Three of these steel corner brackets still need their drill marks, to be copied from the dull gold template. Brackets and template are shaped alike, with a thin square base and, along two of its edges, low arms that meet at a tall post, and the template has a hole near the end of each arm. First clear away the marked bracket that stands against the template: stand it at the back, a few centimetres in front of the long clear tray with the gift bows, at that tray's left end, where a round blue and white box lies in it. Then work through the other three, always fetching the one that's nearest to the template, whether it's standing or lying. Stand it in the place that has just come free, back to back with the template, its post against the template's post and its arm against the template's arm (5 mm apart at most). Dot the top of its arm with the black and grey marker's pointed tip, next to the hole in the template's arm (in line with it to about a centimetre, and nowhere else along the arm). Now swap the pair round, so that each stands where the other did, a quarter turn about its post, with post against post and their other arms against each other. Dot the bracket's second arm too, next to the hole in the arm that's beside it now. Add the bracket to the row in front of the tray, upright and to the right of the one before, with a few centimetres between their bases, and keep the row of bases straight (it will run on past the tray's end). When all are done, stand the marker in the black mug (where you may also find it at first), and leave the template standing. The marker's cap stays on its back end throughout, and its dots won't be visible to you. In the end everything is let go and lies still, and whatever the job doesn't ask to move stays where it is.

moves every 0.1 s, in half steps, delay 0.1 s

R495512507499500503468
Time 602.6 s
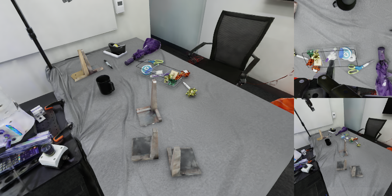C543 R409533446528596507440512579088e321474343

R490522515499500503468
R477554536500498507471
R464582558499498510481
R448614581499498514490
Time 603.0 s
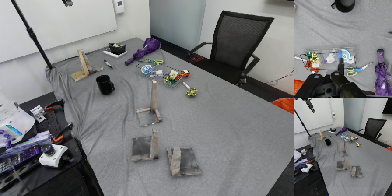C543 R407538448526596506438512578056e323473345

R440636595497498518500
R436646604498498520500
R437650606497500523500
R438650608500500523500
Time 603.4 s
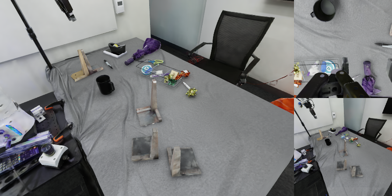C543 R398559461518598504436509576056e331471354

R439648610498500524500
R438646612498500524500
R437644615498500524500
R445632613498500520500
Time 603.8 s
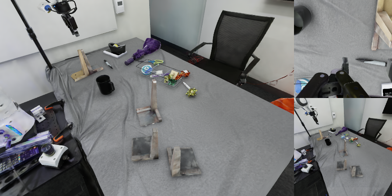C543 R388582475507600503434502575056e344472368

R453622606498498517500
R467592586498500513500
R478564570499500510500
R491532549
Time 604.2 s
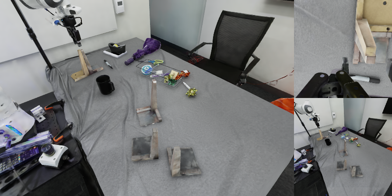C543 R381599485498600502433498574056e356476380

R499508535
R504496523
R503490517
R503492512
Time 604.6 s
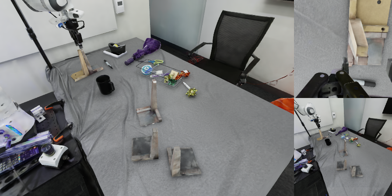C543 R380601488497600502433496574056e360479384

R502492511
R502494508
R500498504
hold
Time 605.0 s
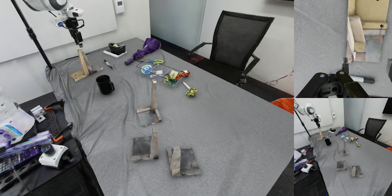C543 R381600490498600503434497575056e360479385

hold
hold
hold
hold
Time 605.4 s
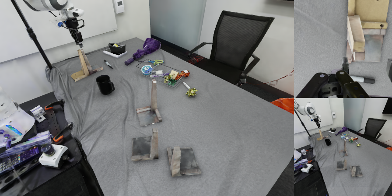C543 R381600490498600502434497575056e360479385

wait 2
R506510499
R512524500500496500500
R514552501
R515578503
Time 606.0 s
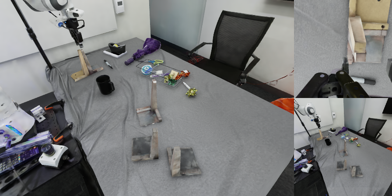C543 R381602489498600501433498574056e362480386

R515582505
R510578506
R506552506
R503528505
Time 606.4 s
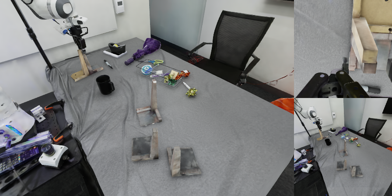C543 R382613489497600500432498574056e365483390

R503508505
R506500506
R506498506
R507498505
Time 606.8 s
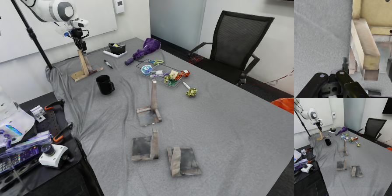C543 R382614490497600500432498574056e367484391

R505500501
hold
hold
R500500496
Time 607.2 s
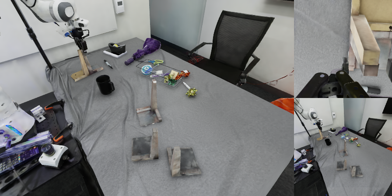C543 R383614491498600502432497574056e366484391

R499500494
R499500494
R499498494
R500498496
R500496496
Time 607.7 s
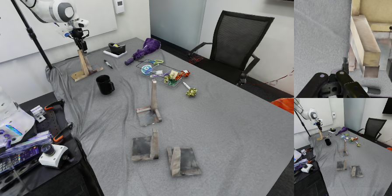C543 R383614490498600502432497574056e366484391

R501496497
hold
hold
hold
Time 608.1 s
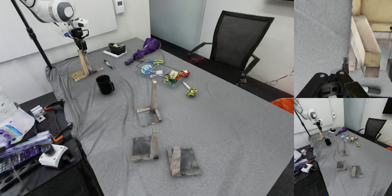C543 R383614490498600502432497574056e366484391

hold
hold
R500502500500500500460
R500502500500500500460
R500502500500500500460
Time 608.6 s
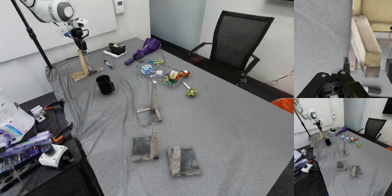C543 R383614490498600502432497574043e366484391

R500500500500500500460
R501500502500500500467
R501500502500500500477
R501500502500500500481
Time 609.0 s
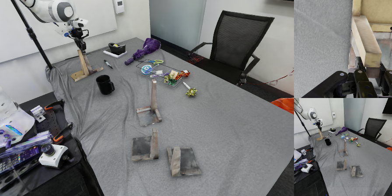C543 R383614490498600502432497574019e366484391

R501500502500500500481
R501500502500500500481
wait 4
R510492510
R518484519
R535462521
R550442522500498500490
R586428497500494500490
R615420468501488502490
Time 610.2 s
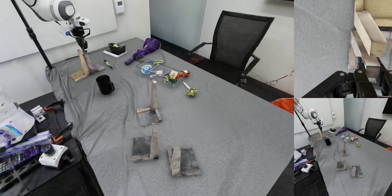C543 R388611491499600502433498574019e367483389

R645430435499486503490
R659442411499488503490
R660460401500488504490
R653476397500488504490
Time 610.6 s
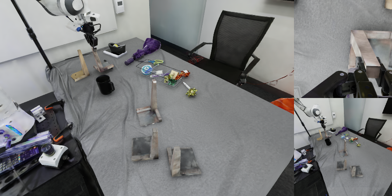C543 R413605480500600501431499572019e370482384

R646486397501488506490
R643492399501488506490
R642490402503488505490
R645490407503488505490
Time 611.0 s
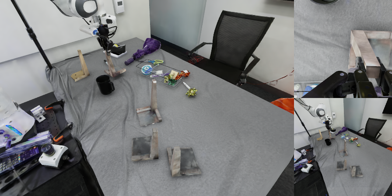C543 R437606462500600500428500570019e375482379

R645488416503486505490
R649486425506486506490
R624494447506488506490
R598504466506488506490
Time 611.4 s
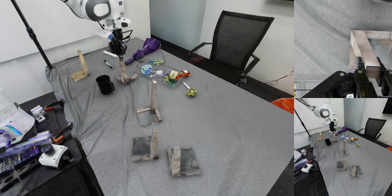C543 R459606445501600500426501567019e380483375

R556516493504490507490
R526524513504492507490
R511522524504492507490
R508518526505494504490
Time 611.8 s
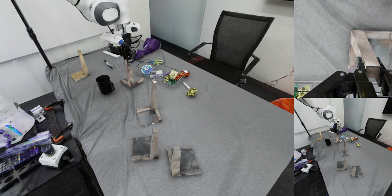C543 R465611441499600500425499566019e385486375

R510510525505494501490
R511504524505494501490
R510500522504494500490
R509498520505494501490
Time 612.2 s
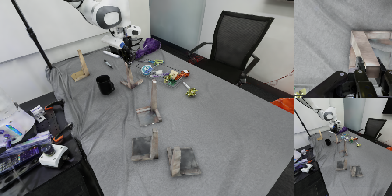C543 R465613442498600500425499566019e387488376

R509498520504494502490
R509498520504494502490
R509498520504494502490
R509498520504494502490
R507498517504496502490
R504498514
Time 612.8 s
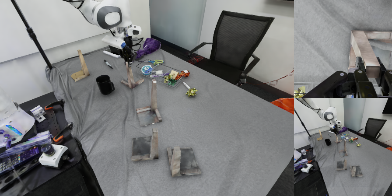C543 R466614443498600501424498565019e388488376

R501498509
R498496504
R496496500
R495496499
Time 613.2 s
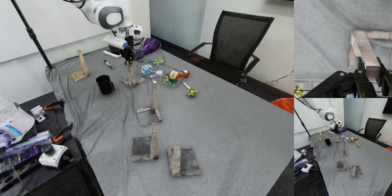C543 R467614445498600502423497564019e389489376

R496496498
R496496498
R498496497
R498496497
R498496497499500498537
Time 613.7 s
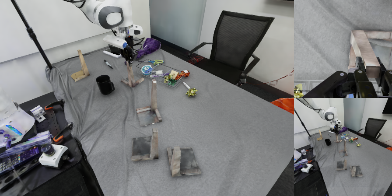C543 R467614445497600502424497564019e388489376

R498496497499500498537
R498496497499500498537
R494502494500500500528
R494508494498500501519
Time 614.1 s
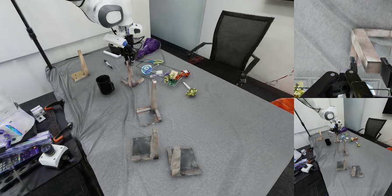C543 R467612445498600502423497564046e388489376

R494512494498500501510
R494512494
R495512496
R498510497
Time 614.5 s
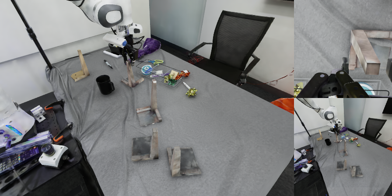C543 R466612444497600502423497564056e388488376

R502506499
R504504500
R505502501
R505502501
R505486501
R505470501
R512434489499504498500
R518398476499508498500
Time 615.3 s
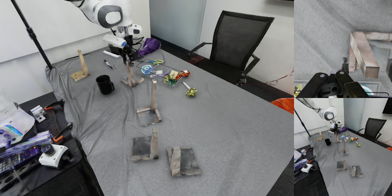C543 R466612444498600502423497564056e387487375

R540392433497524499500
R556398398498536501500
R576432364497548502500
R588462345497556502500
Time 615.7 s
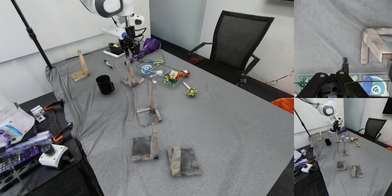C543 R475598432500600501432500573056e384484371

R595488341497560502500
R598500346497562502500
R594502363498560504500
R591502378499558503500
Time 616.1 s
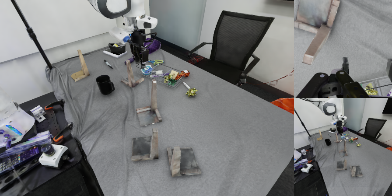C543 R489597406502600498456503590056e386484366

R573500414499548503500
R555500443499536503500
R532498479502524503500
R516496500502514503500
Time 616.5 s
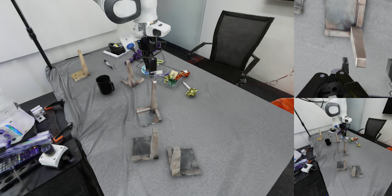C543 R499597392503600496473504596056e389486364

R508496509503510505500
R503496510501506506500
R502496508501506506500
R502496508502506503500
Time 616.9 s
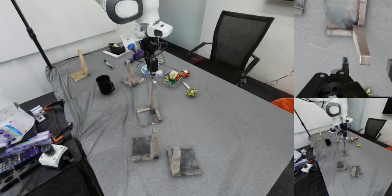C543 R499597392502600496475504597056e390487364

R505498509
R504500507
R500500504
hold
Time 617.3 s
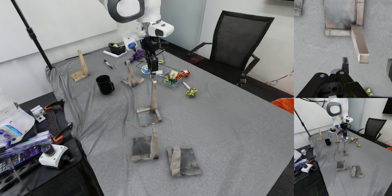C543 R500597393501600497477503597056e391488364

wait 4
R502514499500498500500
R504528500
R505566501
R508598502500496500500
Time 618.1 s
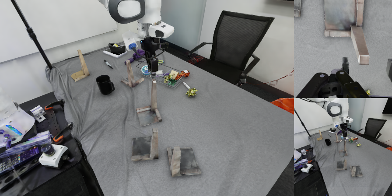C543 R499599393500600497477503597056e393489365

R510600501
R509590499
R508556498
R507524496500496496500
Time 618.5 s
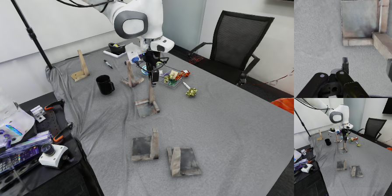C543 R500613394498600498477502597056e397493366

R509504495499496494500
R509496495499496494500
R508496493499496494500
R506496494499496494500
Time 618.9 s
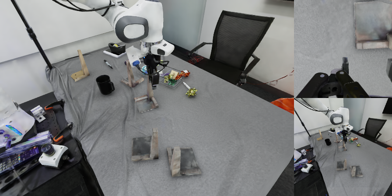C543 R500614394498600498477502597056e398494366

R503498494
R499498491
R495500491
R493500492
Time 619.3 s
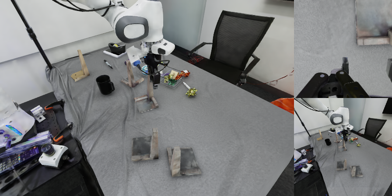C543 R501614394501600498477502597056e398494366

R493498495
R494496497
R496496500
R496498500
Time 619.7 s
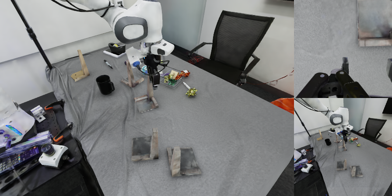C543 R501614393501600497476503597056e398494366

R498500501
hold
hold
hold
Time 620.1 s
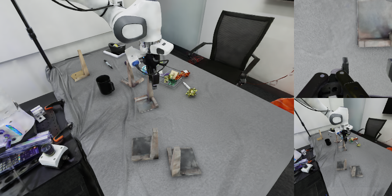C543 R500614393501600497475503597056e397493366

R493494504
R484486509500498500500
R453478527500494500500
R427470545500492500500
R412478563500490500500
R405488576500492500500
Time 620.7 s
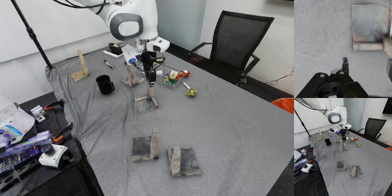C543 R494611398501600497471503596056e393490367

R437502576500494500500
R472512572
R520518571500500500500
R555522575
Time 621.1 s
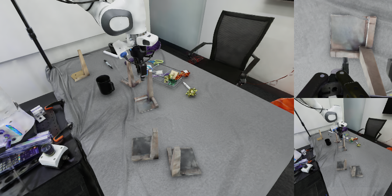C543 R485611409501600497466503594056e390488370

R571522563
R571522551499504503500
R554520533500504504500
R537516520499506505500
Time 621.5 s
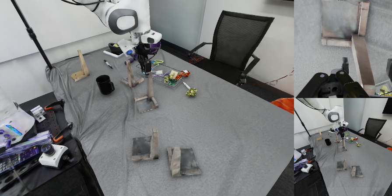C543 R493613416503600498465503594056e394492372

R522510515499506505500
R516506512499504505500
R513504511499504503500
R510506510499504503500
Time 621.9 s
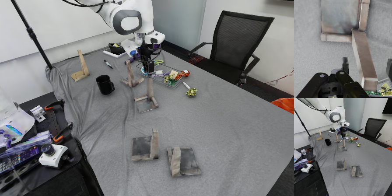C543 R494613417502600497465503594056e396494373

R510506510
R508504507
R506502503
R504500500
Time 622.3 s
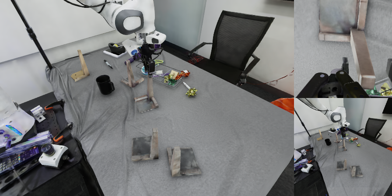C543 R495614418501600497466503594056e397495374

hold
hold
hold
R496498500
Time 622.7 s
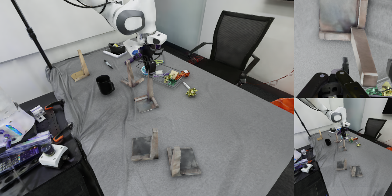C543 R496614418501600497467503594056e398496373

R497498499
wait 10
R497498499500500500460
R497498499500500500460
R496498498500500500460
R496500498500500500460
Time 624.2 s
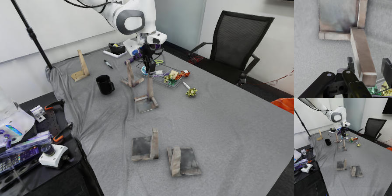C543 R496614418501600497467503594033e398496373

R496500498500500500467
R497500499500500500477
R497502499500500500481
R497502499500500500481
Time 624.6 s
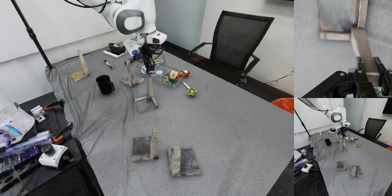C543 R495614418501600497467503594019e398495373

R497502499500500500481
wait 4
R500486500
R501472502
R490452503500494500490
R480432505500488500490
R444408514501466502490
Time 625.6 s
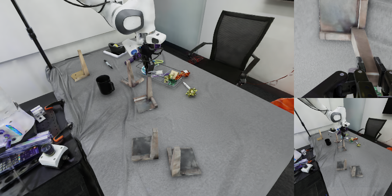C543 R494613417500600497466503594019e395493373

R409392523501446502490
R375386528501426502490
R354386527503414501490
R345390523503408501490
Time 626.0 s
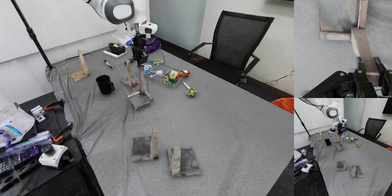C543 R480602422500600497440503580019e385485370

R343394517504406502490
R346396517504404502490
R352396519505404501490
R356400526507402500490
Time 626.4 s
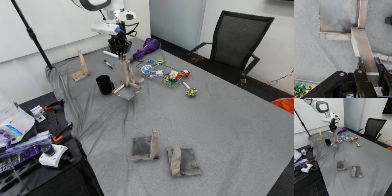C543 R457591426499600496410500543019e367476366

R360402533506400499490
R365410546506396499490
R370416559506394499490
R380428576507392500490
